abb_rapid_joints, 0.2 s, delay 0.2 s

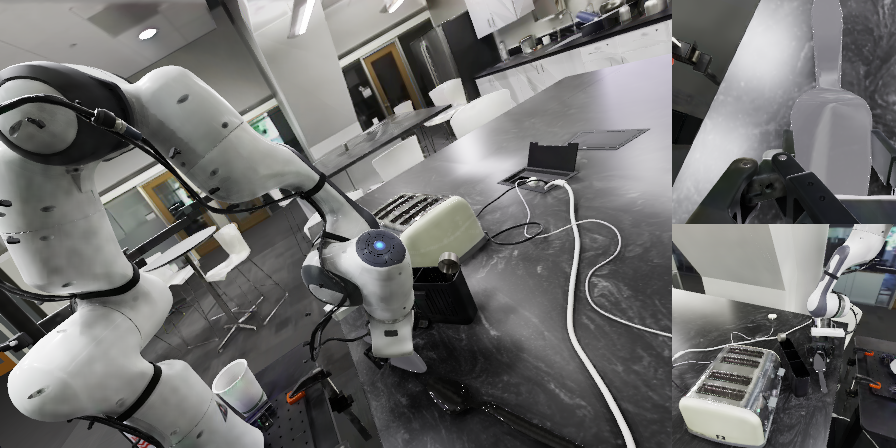R joints -21 23 15 -146 44 150 24, 372 39 19, -14 47 -87, 96 28 0, 57. Camera 326 -534 512, 12 95 -30, 84 -26 -48
MoveAbsJ [-20.8,22.8,15.4,-146.5,44.3,149.8,24.3], vmax, fine, tool0;
g_MoveTo 56.9;

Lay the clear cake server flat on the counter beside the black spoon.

MoveAbsJ [-20.9,26.9,15.6,-144.6,45.0,151.9,22.3], vmax, fine, tool0;
g_MoveTo 16.8;
